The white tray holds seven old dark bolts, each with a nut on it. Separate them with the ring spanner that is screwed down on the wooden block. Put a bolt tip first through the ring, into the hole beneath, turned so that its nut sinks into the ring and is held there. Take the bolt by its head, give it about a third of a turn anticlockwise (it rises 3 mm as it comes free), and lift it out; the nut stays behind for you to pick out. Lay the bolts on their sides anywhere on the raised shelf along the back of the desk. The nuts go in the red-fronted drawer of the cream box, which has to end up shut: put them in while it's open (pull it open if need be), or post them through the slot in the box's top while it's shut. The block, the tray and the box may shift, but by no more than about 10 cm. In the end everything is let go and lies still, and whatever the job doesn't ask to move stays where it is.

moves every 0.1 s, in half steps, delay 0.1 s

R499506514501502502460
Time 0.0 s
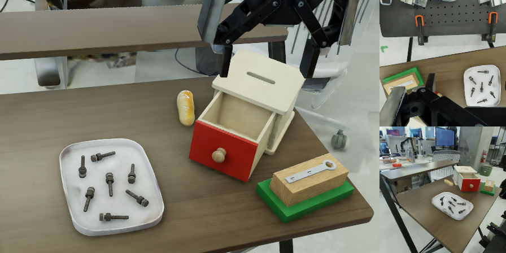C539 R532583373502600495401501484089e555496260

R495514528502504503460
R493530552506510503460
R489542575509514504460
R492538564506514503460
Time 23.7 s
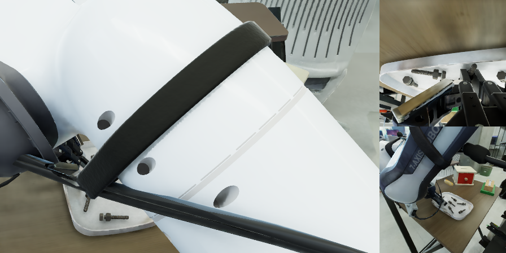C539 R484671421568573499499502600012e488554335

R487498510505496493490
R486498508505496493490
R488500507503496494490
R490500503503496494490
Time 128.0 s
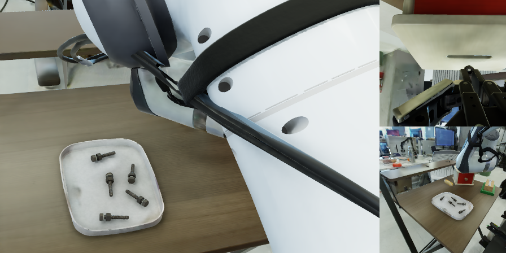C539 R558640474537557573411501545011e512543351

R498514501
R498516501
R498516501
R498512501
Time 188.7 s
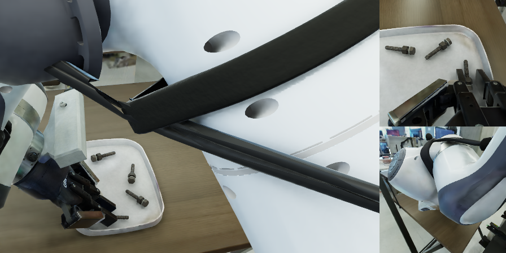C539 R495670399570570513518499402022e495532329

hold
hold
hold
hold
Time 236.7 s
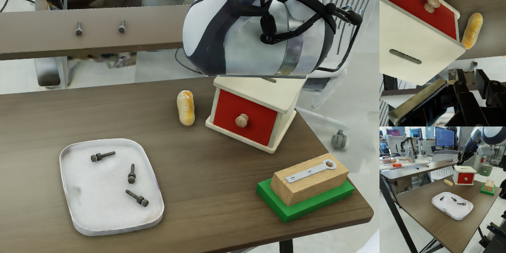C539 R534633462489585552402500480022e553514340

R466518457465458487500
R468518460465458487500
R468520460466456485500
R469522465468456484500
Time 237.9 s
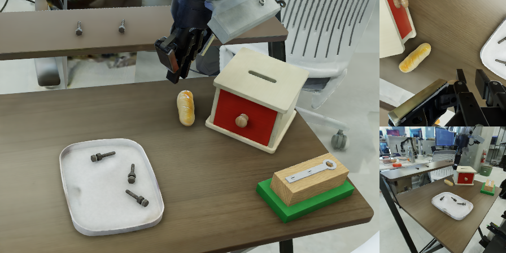C539 R514636448493600507439501421022e554517343

R470532476479458471500
R473532476480458468500
R477534479483458466500
R478534481485458465500
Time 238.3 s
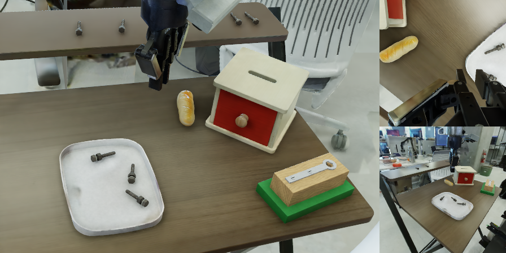C539 R507638444506600499459501409022e548520346

R478534481487460464500e451538528
R479534480487460464500e449536524
R479534480489460465500
R477534479491460464500
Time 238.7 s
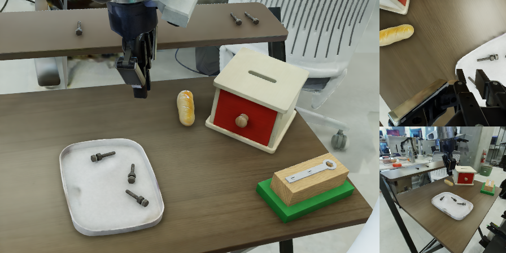C539 R501640441521598498482501402022e541524349

R477534479495460464500
R477534479497460463500
R479534480499460462500
R481536479501460461500
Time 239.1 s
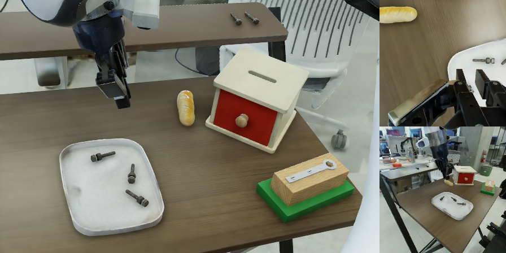C539 R494644437535593503506501400022e534527350

R482538480503460461500
R482540480505460460500
R485544478508460461500
R487548477511460462500
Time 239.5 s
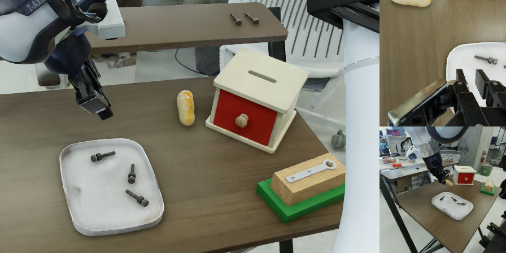C539 R486649435548586518532501405022e525530349

R495554480512460464500
R500558484514462467500
R510548490513474474500
R517546497513482481500
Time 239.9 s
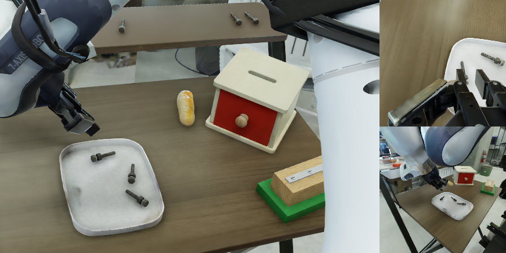C539 R482656432555577533552499415022e519533349

R523540503511490487500
R525538507510492490500
R525536507509496492500
R523530503509498495500
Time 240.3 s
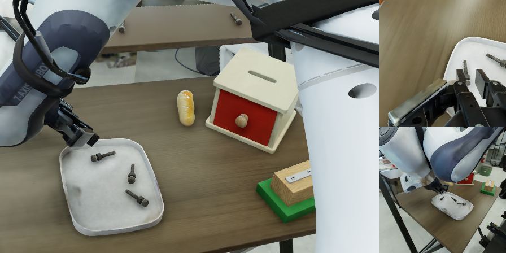C539 R482660432556573538558498419022e517535349

R521528500507500496500
R521526500507502496500
R521526500508504498500
R520528503508504498500
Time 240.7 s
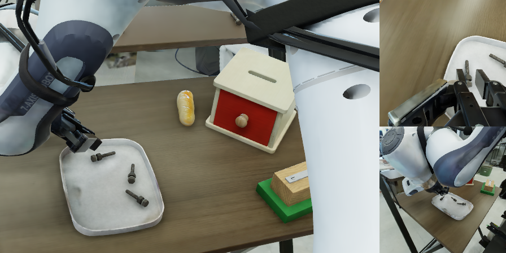C539 R483663433556573540559498420022e516536349

R519526501508504498500
R517520502506504499500
R514516501506504499500
R514512501506504499500
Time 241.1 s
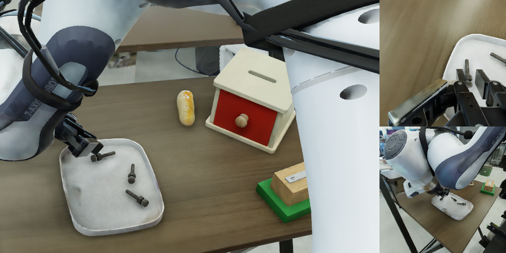C539 R484665433556573540559498420022e516537350

R514512501507504496500
R514512501507504496500
R512510500505502497500
R507508501
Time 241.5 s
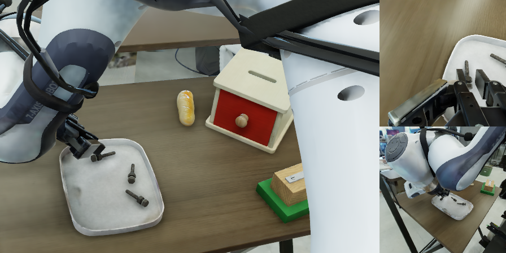C539 R485665433557572540559499419022e516538350

R504502500
hold
hold
hold
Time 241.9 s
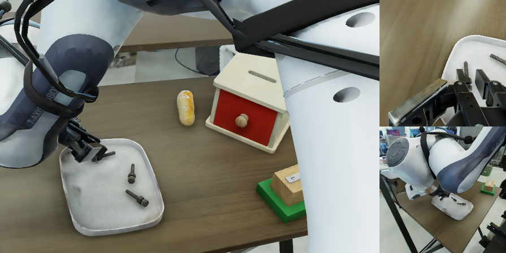C539 R486666433558571541558500419022e515538350

hold
R502502499
R503504501
R505508502
R505512502
R505514502
R505516502
R504518500
R503518501
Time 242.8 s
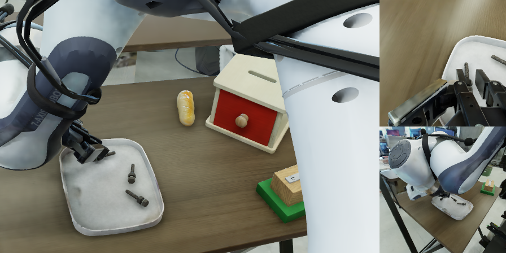C539 R486668434558571541559500419022e515539350

R500518500
R498518501
R499514503
R497510504
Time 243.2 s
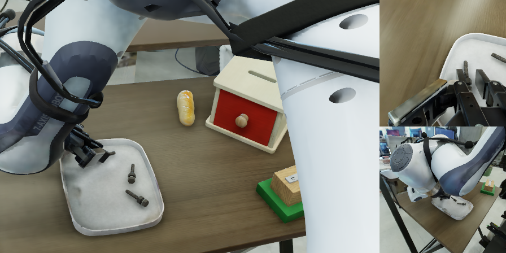C539 R487669433558571541559499419022e515540351

R497506504
R496504505
R496504505
R496504505
R497504504
R497504504
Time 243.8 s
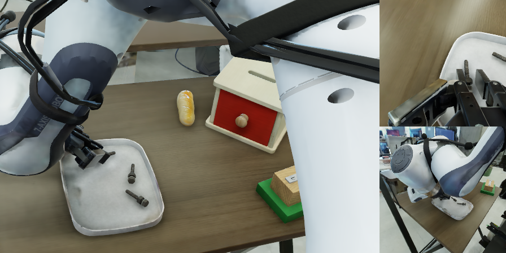C539 R487670433557571541559500419022e515540351

hold
hold
hold
hold
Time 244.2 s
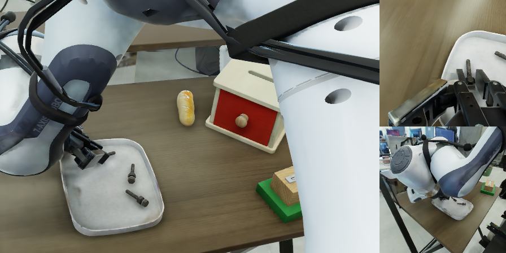C539 R487671434557571541558500419022e515541351

hold
R501498497500500500478
R501498497500500500478
R501498497500500500482
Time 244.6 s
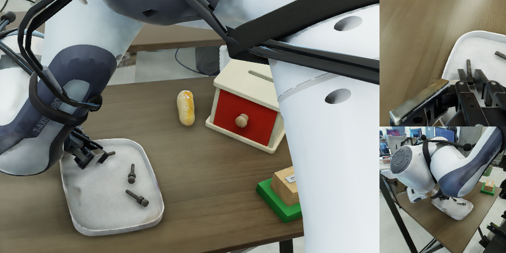C539 R487671434557571541558500419016e515541351

R501498497500500500487
R501498497500500500487
R501498497500500500487
R501480497
R501464497
R510436497496504505490
R519410496492506509490
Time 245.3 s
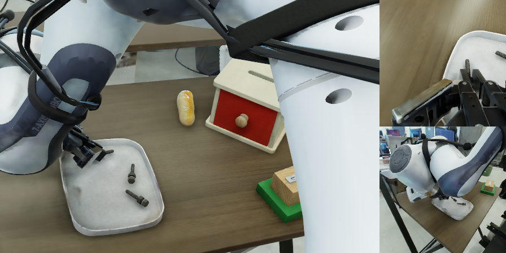C539 R486669434557571542559501419013e515540351

R558396488483512519490
R593390482476516530490
R612406478474516535490
R617424475475516537490
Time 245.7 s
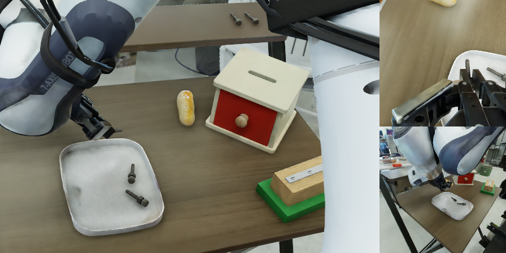C539 R491657436553578534554501416013e523531349

R604444469476514534490
R594458463478512535490
R585464463478512535490
R575468467480510534490
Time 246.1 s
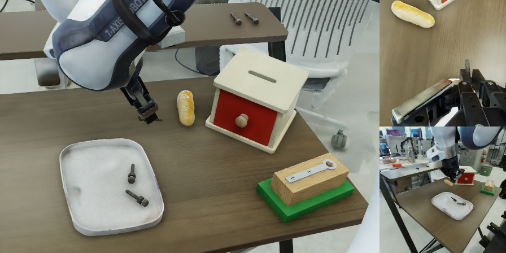C539 R507648436541589522546501411013e538520345

R578468472481512536490
R580468475482512538490
R571470479486510536490
R574472481488512536490
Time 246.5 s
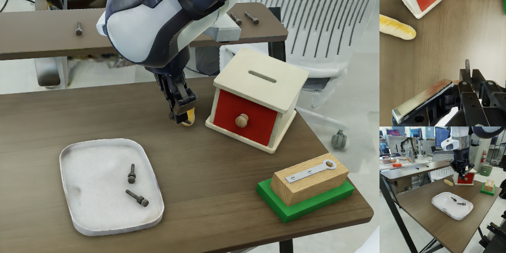C539 R521645434525596509539499408013e549515341

R577472482488512539490
R565476481489510534490
R572476485490512535490
R573476487490512540490
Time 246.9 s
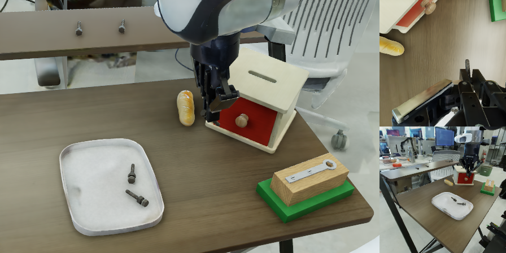C539 R532642433511599502533498406013e558513338

R562478488493510536490
R570478490493512536490e549490472
R574480488494512538490
R562480488495510535490
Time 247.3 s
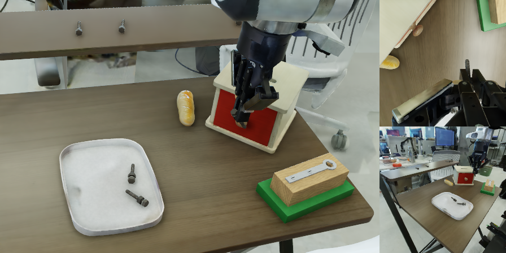C539 R545641432491600497525499403013e567512335

R569480491493510536490
R571480492492512539490
R563482497494510538490
R566486504495510540490
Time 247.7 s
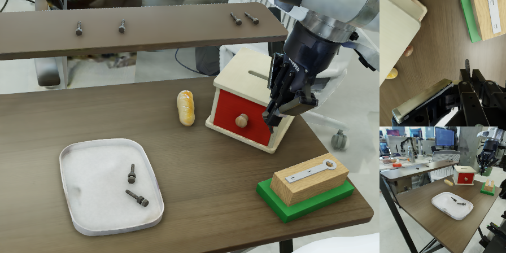C539 R556639430478597495519499402013e573513332

R570490506494512542490
R566492511497512543490
R571496513498512545490
R575498515500510544490
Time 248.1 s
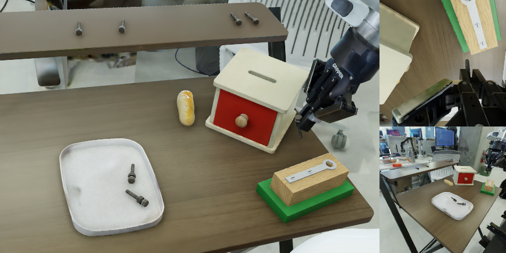C539 R570639429461592494511498401013e584517331

R569498516500510541490
R565504518502510540490
R556508519503508537490
R547510517505506534490
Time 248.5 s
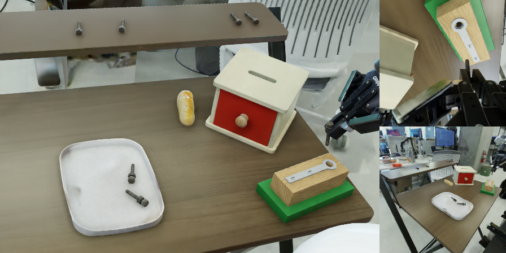C539 R582641428447585495505497400013e593524331

R529504518505504525490
R514510517505502520490
R504510516505502518490
R501512513504500516490
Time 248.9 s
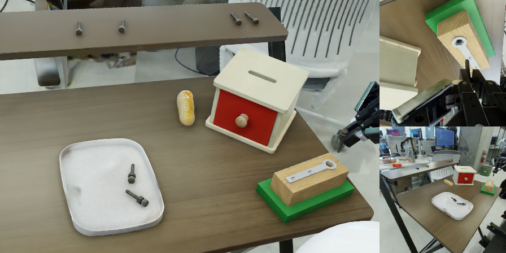C539 R587644429441581497503498400013e598529331

R501512511504500516490
R503504510505500513490
R502502508504500511490
R502502508506500510490
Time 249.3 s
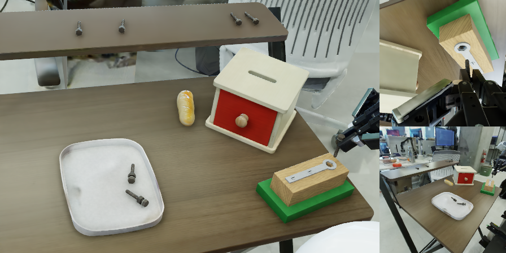C539 R587648430439579497502498400013e600533333

R501504506505500509490
R503508505505500509490
R504506507505500509490
R505502509506500506490
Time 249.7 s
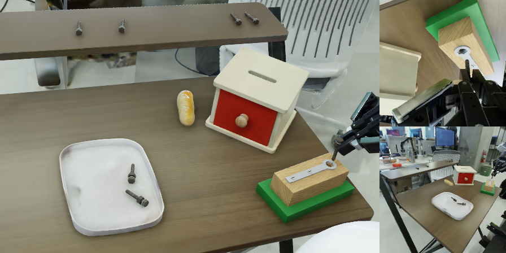C539 R587649429438578497502498400013e601534333

R503496510506500506490
R503494510506500506490
R503492510506500506490
R503492510506500506490
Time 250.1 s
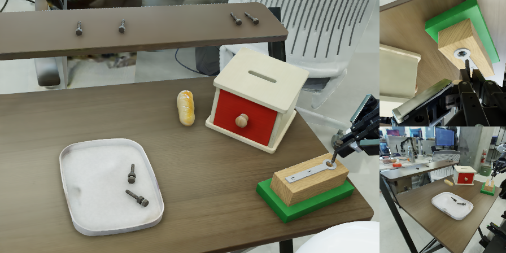C539 R587650429437578497502498400013e601535333

R502494508505500504490
R502496503
hold
hold
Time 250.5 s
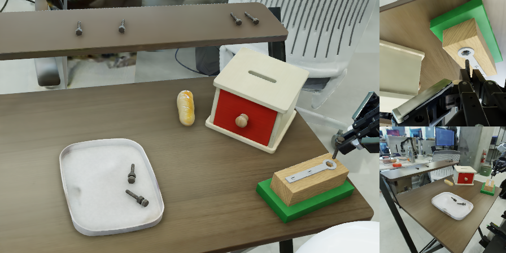C539 R587650431436577499502500400013e601535333

hold
hold
hold
hold
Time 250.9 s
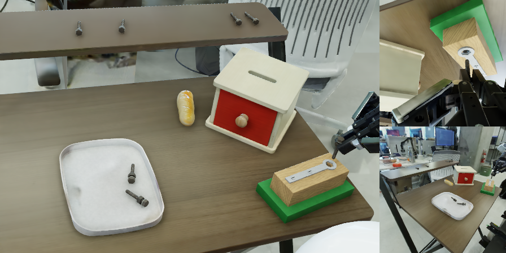C539 R587649430436576499502500400013e601535333

hold
R500504500
R498508501
R499510503
R499514503
R500516504
R500516504
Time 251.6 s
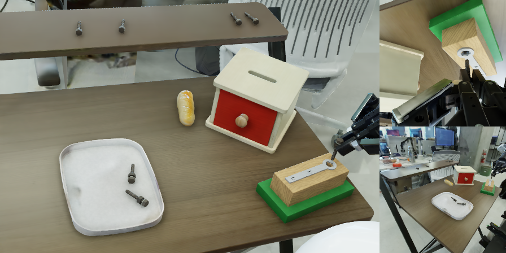C539 R587650430435576499502500400013e602536333

R500516504
R503518505
R503514505
R503512505
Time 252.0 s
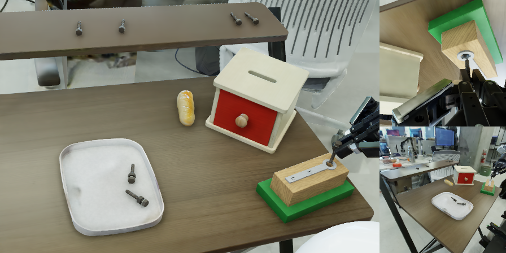C539 R587652430434576498502500400013e602537334

R503508505
R503506505
R503506505
R503506505
R502506503
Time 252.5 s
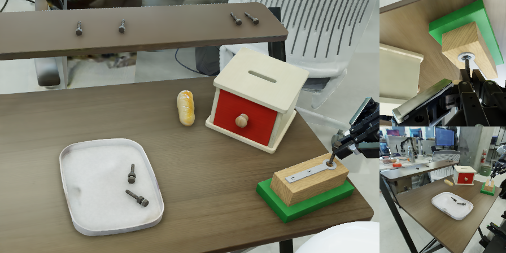C539 R587652430434576498502500400013e602537334

R502506503
R503506501
R503504501
R502504499
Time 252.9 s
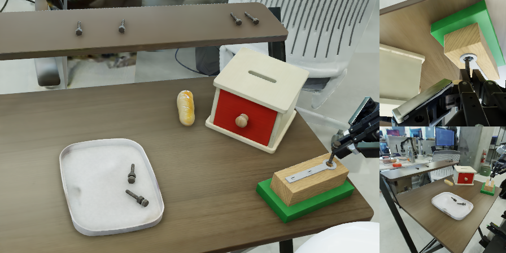C539 R587653431435576499502500400013e602537335

R501502497
hold
R499502498
R499506498
R499508498
R499510498
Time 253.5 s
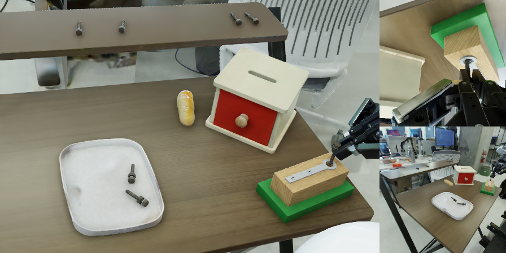C539 R587653431436577499502500400013e602537335

R499510498
R499514498
R499514498
R499514498
R499514498
R499514498
R499514498
R499514498
R499514498
R499514498
R499514498
R499514498
R499514498
R499514498
R499514498
R499506498
R499500498
R499494498
R499486498
R499480498
R499474498
R499474498
R498474497
R498474497
R498474497
R498474497
R498474497
R498476497
R497480495
